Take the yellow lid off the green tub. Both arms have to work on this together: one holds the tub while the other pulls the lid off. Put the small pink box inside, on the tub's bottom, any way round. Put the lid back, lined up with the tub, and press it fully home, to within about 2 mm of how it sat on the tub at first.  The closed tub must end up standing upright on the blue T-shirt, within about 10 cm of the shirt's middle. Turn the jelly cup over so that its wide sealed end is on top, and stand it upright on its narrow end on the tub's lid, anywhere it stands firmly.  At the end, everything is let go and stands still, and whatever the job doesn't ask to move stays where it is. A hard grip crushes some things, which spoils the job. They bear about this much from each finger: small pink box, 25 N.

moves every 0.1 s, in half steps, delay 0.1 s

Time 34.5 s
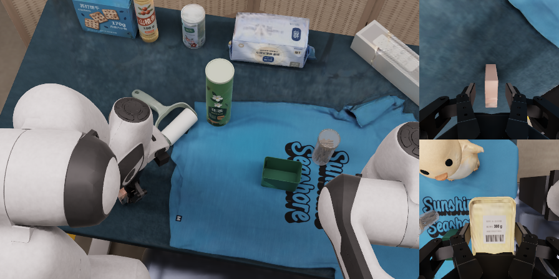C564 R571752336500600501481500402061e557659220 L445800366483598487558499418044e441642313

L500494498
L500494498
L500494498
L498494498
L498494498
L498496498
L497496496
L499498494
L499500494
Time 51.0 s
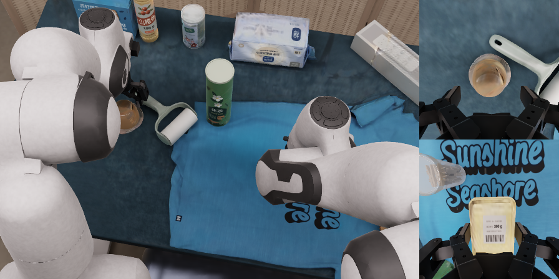C564 R544782374496599511481510402061e559641285 L440791424500600501598500482085e439651336

R475526521 L504502501
R479524520
R485518519 L502496498
R489514518 L499496496
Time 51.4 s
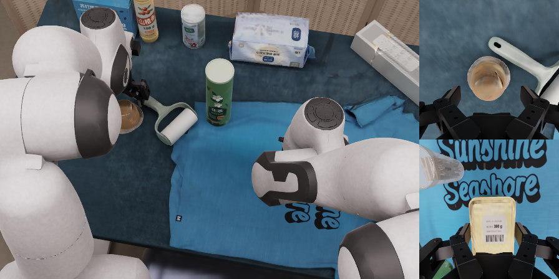C564 R542784374496599511481510402061e558642287 L441792425500600500598500482085e439652337

R493512518 L499496496
R493510516 L497496496
R493510516 L497496496
R492510514 L497496496
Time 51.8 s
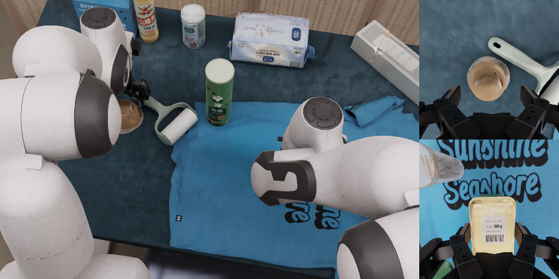C564 R542784375496599511481510402061e558642288 L441792425500600501598500482085e439652337

R496510511 L497496496
R499506506 L497496496
R503502504 L497496496
L497496496
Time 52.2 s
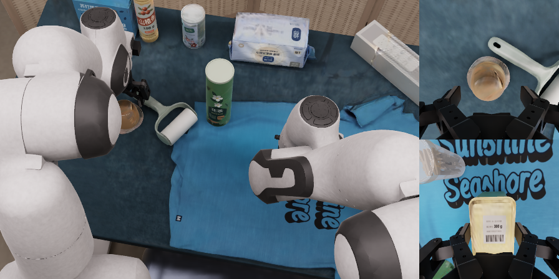C564 R541786376496599511480510402061e558642291 L441792425500600500598500482085e439652337

R504496499 L497496496
R502496498 L497496496
R501496496
R499496496
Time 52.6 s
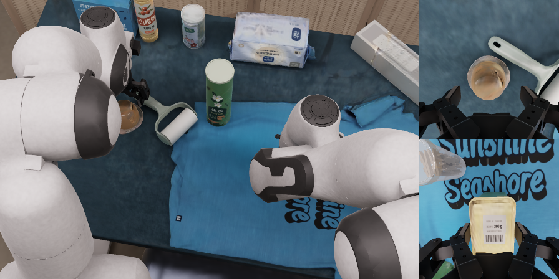C564 R541786377496599511480510402061e558643292 L440791424500600500598500482085e438652337

R501496496
R502496498
R502496498
R502496498
R502496498
R501496496
R501498496
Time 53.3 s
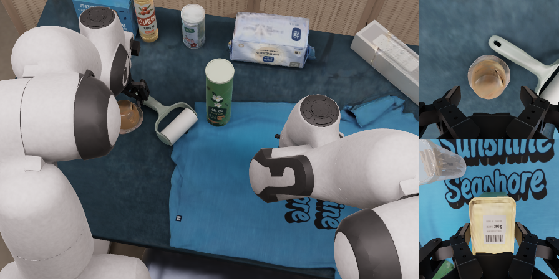C564 R541786377496599511480510402061e558643291 L440791424500600500598500482085e438652336

R501500496
R501500494
R501502496
hold
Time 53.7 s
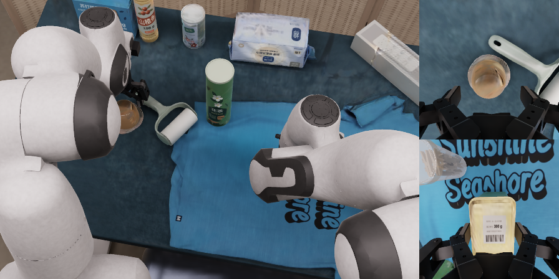C564 R541785377496599511480510402061e558642291 L440791424500600500598500482085e438651336

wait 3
R500510502502498502490 L500512502
R503518504502496502490 L500522502
R503528504 L498530502
R501536506 L499540504
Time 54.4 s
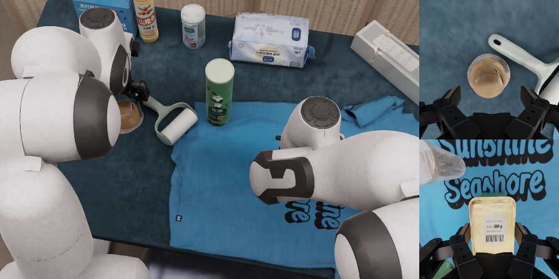C564 R541786376496599512481511402061e558642291 L440791423500600500598500482085e438652337

R501542508 L497546507
R500544508 L496550509
R498538513 L494552509
R497532515 L494552511
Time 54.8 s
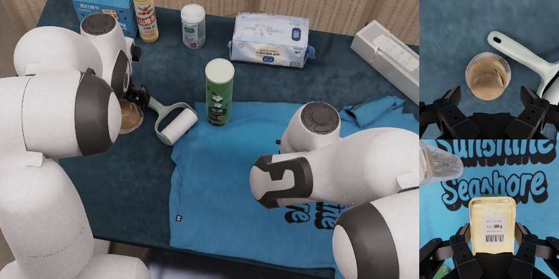C564 R542789375496599512481511402061e558643294 L440795422500600500598500482085e438653339

R495524517 L492552512
R492518522 L492550512
R492516522 L492540514
R490516524 L493530516
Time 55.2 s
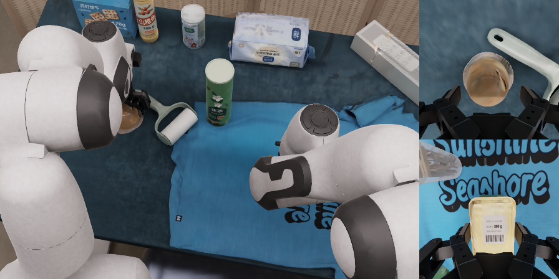C564 R541791376495599512481511402061e558644296 L440801422501600499598499482085e438655342

R490518524498498500490 L493520516
R490518524 L493516518
R492520522491500498490 L493514518
R493520518487500496490 L493514518
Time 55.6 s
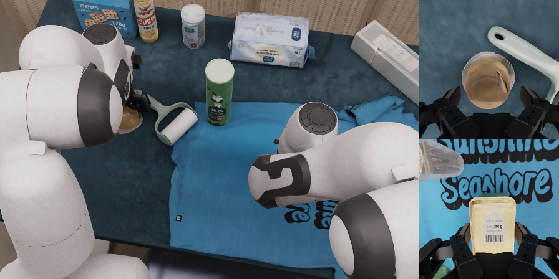C564 R541791377495599512482511402061e557644297 L440802422501600500598499482085e438656343

R495520515482500493490 L495514515
R494520513480502494490 L494512513
R494520513480502494490 L496508509
R494522513480502494490 L497504505
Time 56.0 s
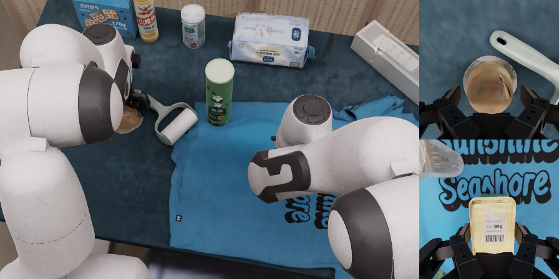C564 R541792377498600506483506402061e557645299 L439803423501600500598499482085e438657344

R496526511485502495490
R498530511487502496490
R498534509491502498490 L502496498
R499538506491502498490 L502496498
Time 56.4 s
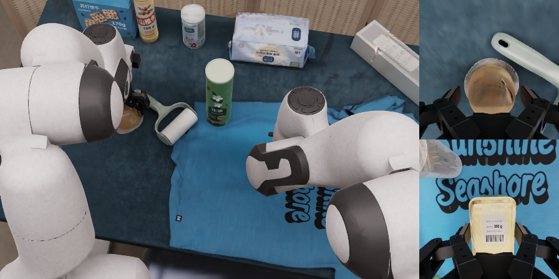C564 R541792377500600501483501401061e557645300 L439804424501600500598499482085e438658345

R499540506494502499490 L501496496
R499542506494502499490 L501496496
R499540506494502499490 L501496496
R499540506494502499490 L501496496
R499540506494502499490 L501496496
R499540506494502499490 L501496496
R499540506494502499490 L499496496
R499540506494502499490 L499496496
R499540506494502499490 L499496496
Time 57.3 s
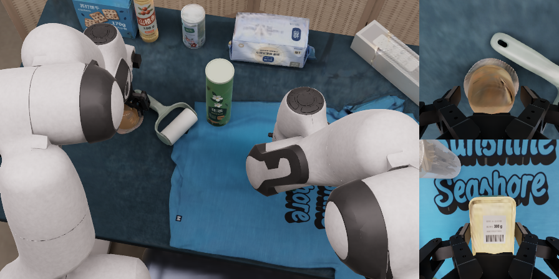C564 R541793377501600501483501401062e557646301 L439804424500600500598500481085e438658345

R499540506494502499490 L501496496
R499540506494502499490 L501498496
R499540506494502499490 L501500496
R499540506494502499490
R499540506494502499490
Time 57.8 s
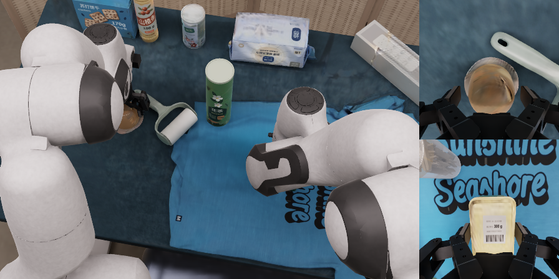C564 R541793377501600501483501401062e557646301 L439804424500600500598500481085e438657345

R499540506494502499490
R499540506494502499490
R499540506494502499490
R498520502494502499490 L500500502500500500460
R500500500494502499490 L500500502500500500460
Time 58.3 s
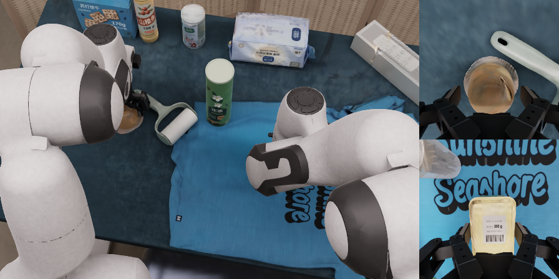C564 R541793377501600501483501401062e557646301 L439804423500600500598500482083e438657345

R500500500494502499524 L500500502500500500460
R500500500494502499524 L500500502500500500460
R500500500496502499524 L500500502500500500460
R498500502496502499516 L500502500498500500460
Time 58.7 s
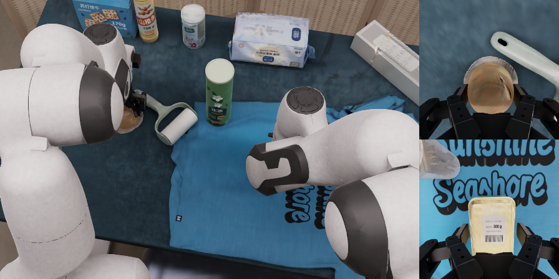C564 R541793377501600500483500401074e557646301 L439803424500600500598500482061e438657344

R499500504496502501507 L500502500498500500460
R499500504 L500502502498500500460
R499502504
R498504502
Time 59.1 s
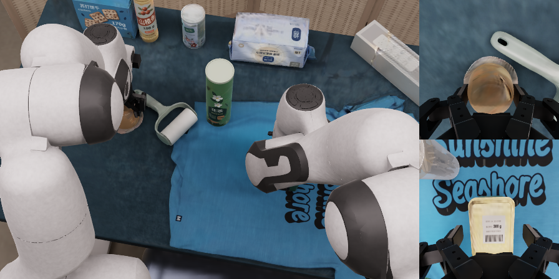C564 R541793377501600498483499401085e557646301 L439803424500600500598500482061e438657344

R498504500
R498506500
R498504500
R498504500
